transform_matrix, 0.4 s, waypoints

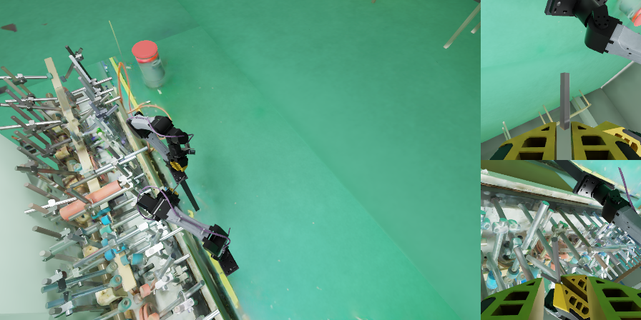R -20 -105 1214, 19 63 -75, -48 73 49, 26. L 67 -28 1183, -44 -62 -65, 39 -78 49, 6. Camera 8 502 2270, -25 -41 -88, -85 53 0
right matrix: -0.857 -0.480 0.186 -0.020 -0.269 0.726 0.633 -0.105 -0.439 0.492 -0.752 1.214; gripper: 0.026
left matrix: 0.814 0.385 -0.436 0.067 0.037 -0.782 -0.622 -0.028 -0.580 0.490 -0.650 1.183; gripper: 0.006

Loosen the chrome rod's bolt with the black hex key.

right matrix: -0.856 -0.489 0.170 -0.022 -0.297 0.733 0.612 -0.096 -0.424 0.473 -0.772 1.183
left matrix: 0.813 0.386 -0.436 0.066 0.038 -0.783 -0.621 -0.027 -0.581 0.488 -0.651 1.182; gripper: 0.000
